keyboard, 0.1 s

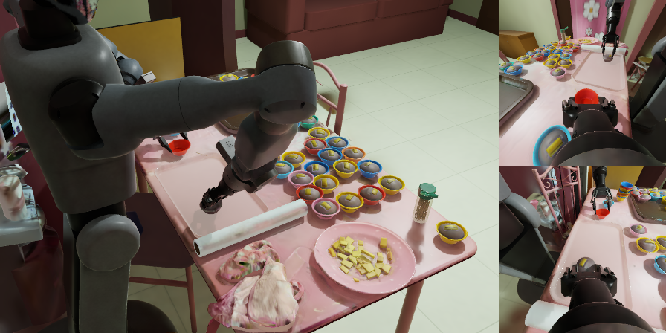R -101 837 1027, -39 80 46, 76 0 66, 50. L -226 841 1324, 58 64 -50, -66 1 -75, 73. Camera 869, 0 57 82, 100 -1 0

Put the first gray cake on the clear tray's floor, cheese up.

R> x2 L> d1 x2
